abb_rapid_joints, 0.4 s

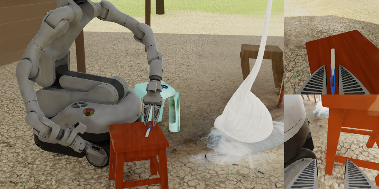R joints -85 -27 20 -65 4 30 58, 259 -346 191, 57 55 -60, 70 -72 1, 75. L joints -16 11 98 -68 -59 23 -18, 508 -265 358, 12 -71 -70, -99 -17 0, 32. Camera 971 -1676 1060, -32 88 -34, 94 34 0
T_ROB_R: MoveAbsJ [-84.7,-26.9,20.5,-65.4,4.1,29.7,57.8], vmax, fine, tool0;
T_ROB_R: g_MoveTo 74.6;
T_ROB_L: MoveAbsJ [-16.0,10.7,98.1,-68.3,-58.6,22.7,-17.8], vmax, fine, tool0;
T_ROB_L: g_MoveTo 31.7;

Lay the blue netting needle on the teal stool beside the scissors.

T_ROB_R: g_MoveTo 75.2;
T_ROB_L: MoveAbsJ [-15.2,9.2,98.5,-65.6,-57.7,21.3,-18.7], vmax, fine, tool0;
T_ROB_L: g_MoveTo 32.1;
